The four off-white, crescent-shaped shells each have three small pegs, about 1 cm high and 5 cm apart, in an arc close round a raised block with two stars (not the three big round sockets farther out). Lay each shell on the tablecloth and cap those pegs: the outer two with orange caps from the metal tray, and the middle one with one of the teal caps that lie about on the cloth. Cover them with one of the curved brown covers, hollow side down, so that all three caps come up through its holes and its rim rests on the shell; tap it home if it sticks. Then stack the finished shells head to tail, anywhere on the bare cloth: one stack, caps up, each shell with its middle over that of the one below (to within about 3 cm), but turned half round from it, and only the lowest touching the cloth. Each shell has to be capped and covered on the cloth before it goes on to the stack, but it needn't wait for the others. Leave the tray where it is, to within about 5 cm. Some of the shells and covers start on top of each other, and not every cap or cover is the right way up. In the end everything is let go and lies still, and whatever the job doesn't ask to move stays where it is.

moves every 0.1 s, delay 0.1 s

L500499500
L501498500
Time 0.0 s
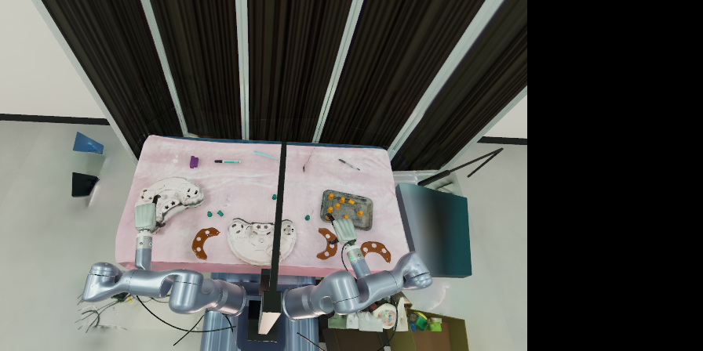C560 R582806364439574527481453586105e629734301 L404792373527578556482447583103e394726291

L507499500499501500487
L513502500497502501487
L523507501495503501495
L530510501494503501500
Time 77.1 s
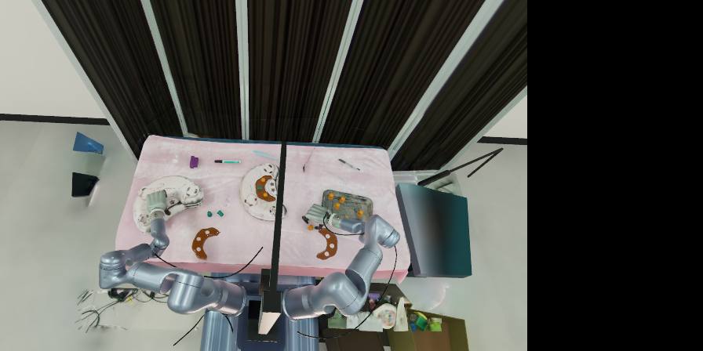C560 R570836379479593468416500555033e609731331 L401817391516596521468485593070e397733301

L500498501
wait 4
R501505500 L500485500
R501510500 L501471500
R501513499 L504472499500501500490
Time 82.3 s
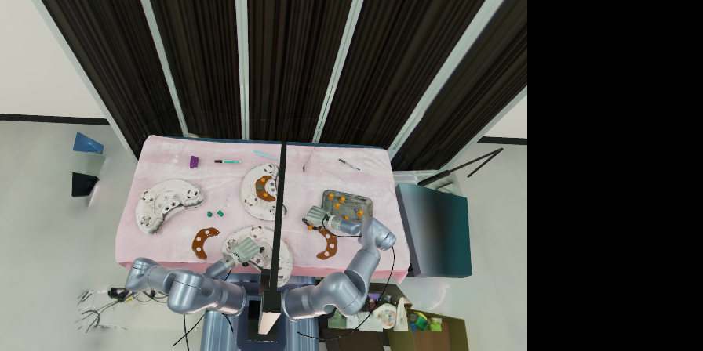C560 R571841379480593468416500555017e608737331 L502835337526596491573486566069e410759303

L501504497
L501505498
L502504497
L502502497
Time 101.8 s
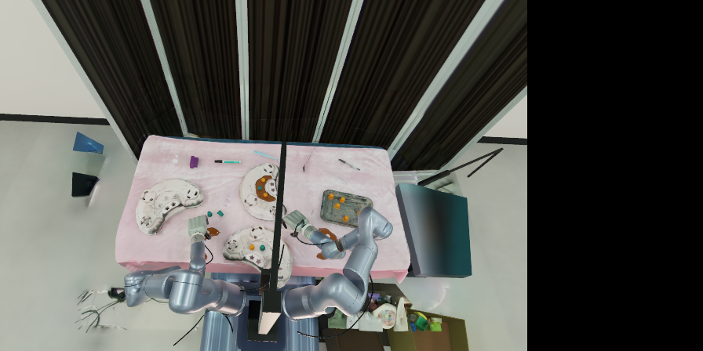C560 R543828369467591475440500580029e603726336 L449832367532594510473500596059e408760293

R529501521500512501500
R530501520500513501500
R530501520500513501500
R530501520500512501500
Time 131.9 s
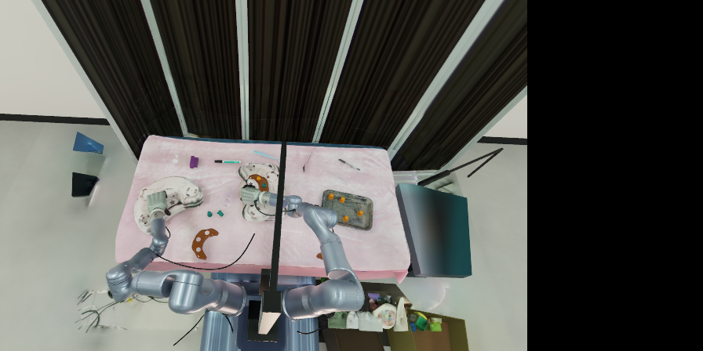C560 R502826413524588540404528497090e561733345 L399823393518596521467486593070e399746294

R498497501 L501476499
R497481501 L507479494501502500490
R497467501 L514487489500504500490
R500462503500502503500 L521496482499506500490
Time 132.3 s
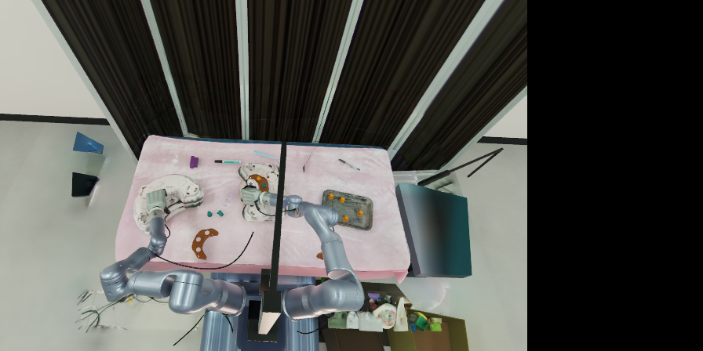C560 R502824412526588540404529497098e562730346 L402816391518596521470485594070e397741292

R505466501500504503500 L524499480500507500490
R516479499499509505460 L526503477500508500490
R524490497498513507460 L527502478500508500490
R532501493495518509460 L529502478500508500490
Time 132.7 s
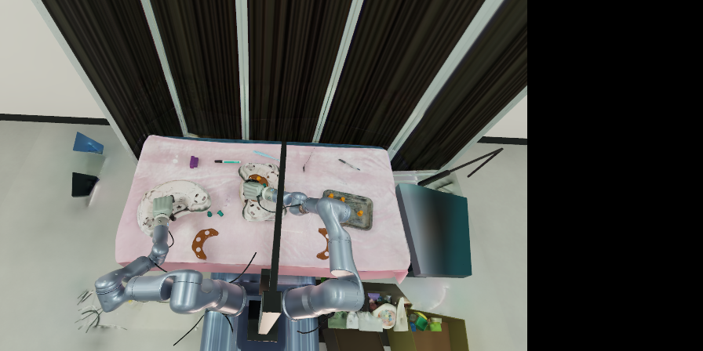C560 R507813412525588540403526504069e570721346 L411816382520596518480486597070e397740285

R532504493494519511478 L529502478500508500490
R534505495495519510494 L528503478500508499490
R535504496497517509500 L528503478500508499490e501499488
R534504495498517509500 L529502478500508500490e501498490
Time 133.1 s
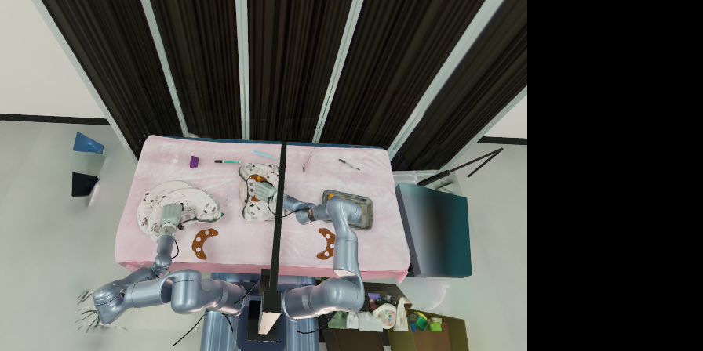C560 R520815409522594528405514527035e578720346 L423817373522596516491486599070e397740278

R535504496498517508500 L528501479500508501490
R534504496498517508500 L528501480500508500490
R535504497498517508500 L530502480500508499490
R535505495498517508500 L531502480500509499490
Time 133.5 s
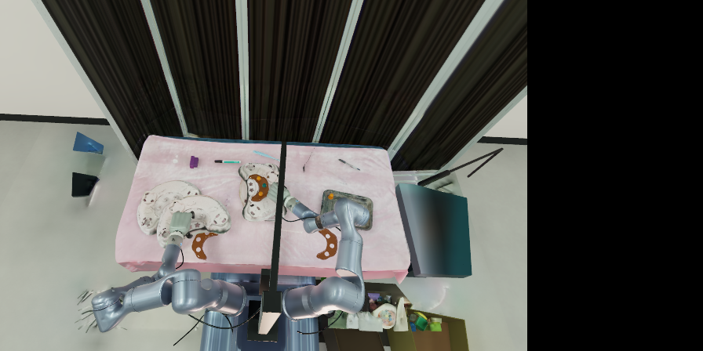C560 R534817406516597520413505549035e585722344 L434817364523596513502486599070e398740273

R535504496498517508500 L531502481500509500490
R534504496498517509500 L532502482500509500490
R534504497498518509500 L533502482500508499490
R534504496498517508500 L533502483500509499490
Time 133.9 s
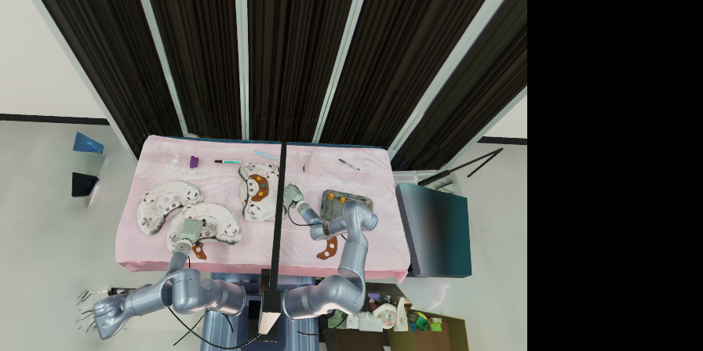C560 R548820404509599513427497568035e592726342 L446818356525596510515486598070e399742269

R534504496498517508500 L533501484500509499490e501504501
R534504496498517508500 L533501485500509500490
R534503496499517508500 L534501486500509500490
R535503496499517508500 L535501487500510499490
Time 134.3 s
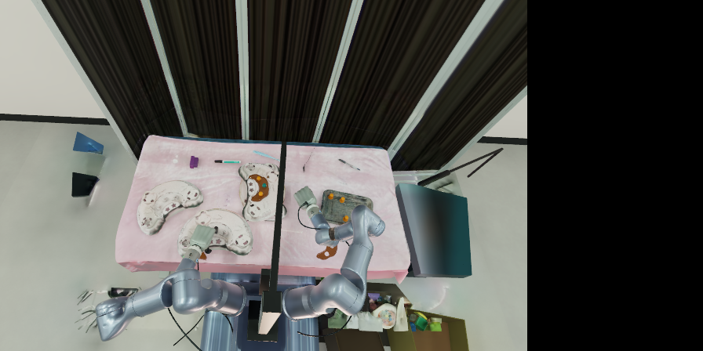C560 R562823401500600509447493584035e599729339 L459819349525597507527486595070e400744269

R535504496498517508500 L536501488500510499490
R535504497498517508500 L537501488500510499490
R534504497498517508500 L537501488500510498490
R535504497498517508500 L536501489500510499490
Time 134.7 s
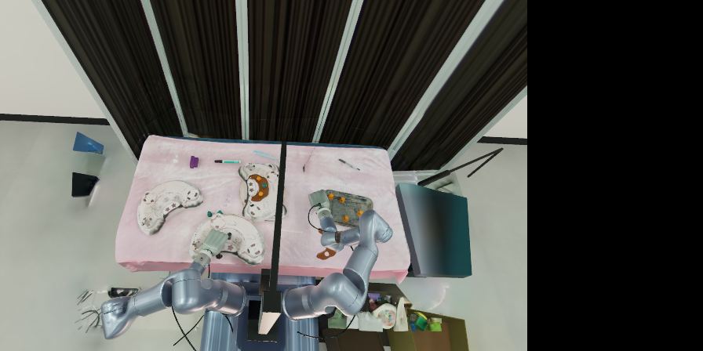C560 R576825398490599506470491595035e605731335 L472820343526596503539487591070e402748270

R536503497498517507500 L537500489500510499490
R536503497498517507500 L538501489499509498490
R535504497499517508500 L537502488499510498490
R536504497499517507500 L534508490499509498490
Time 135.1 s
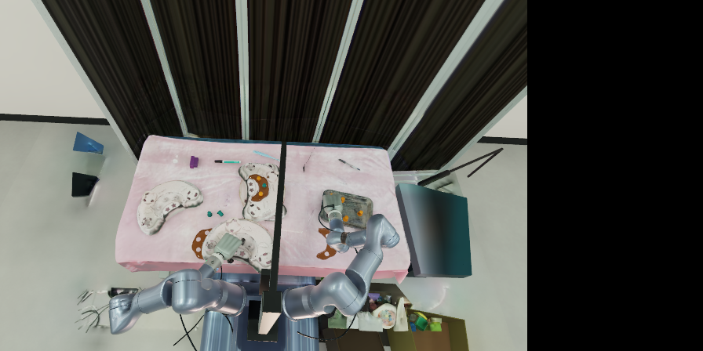C560 R590828396479598507495492600035e610731331 L486821338526597499552487585070e404754274

R536504497498517507500 L529515491500508499490
R535503498498516508500 L518523494500504499490
R532503498498514507500 L509525497e509513507
R523501499499510504500 L503519499e505508508
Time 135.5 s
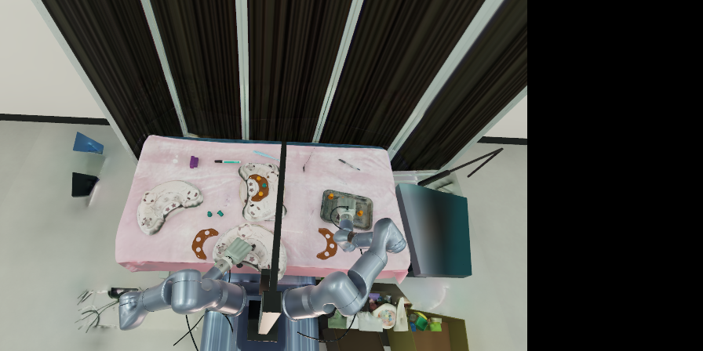C560 R604830393470595509518496598035e614731327 L495828335528596496558487581070e408760277

R517501500500508503500 L503512501
R515502500500508503500 L503509501
R515502500499507503500 L502508500
R511501501500506503500 L503506500
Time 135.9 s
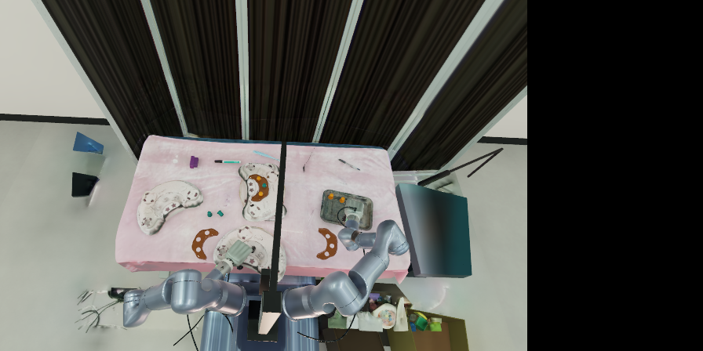C560 R611832392467594511530499595035e616730325 L495834335527596496558487580070e409763278

R510500502500505502500 L502506501
R506499501 L502503501
R503501502 L502501500
R502503502 L503501500
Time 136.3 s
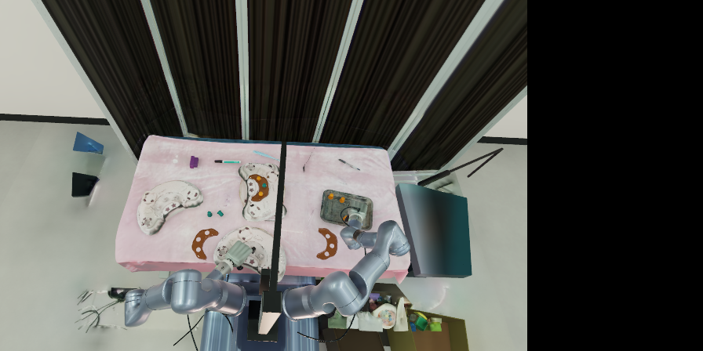C560 R614833391465593512535501594035e616730325 L495836335527596496558487580070e410764279

R501505502 L503502500
R501506502501501501500 L502502500
R501504502 L502501500
R501501502
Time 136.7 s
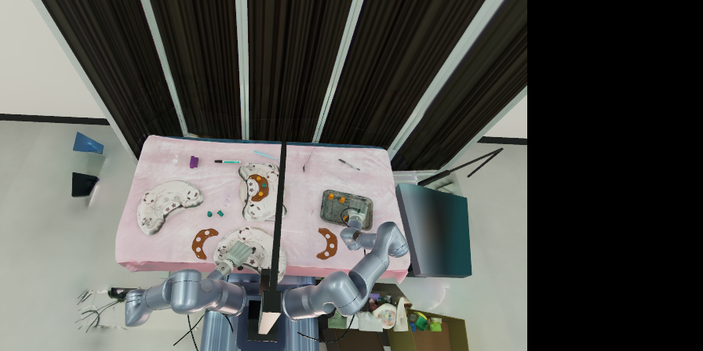C560 R615835391465593513536501593035e616732325 L495837335527596497558486580070e410764279

R500498503
R500498502
R500498502
R500498502
R500499502
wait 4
R500504500
R500508500
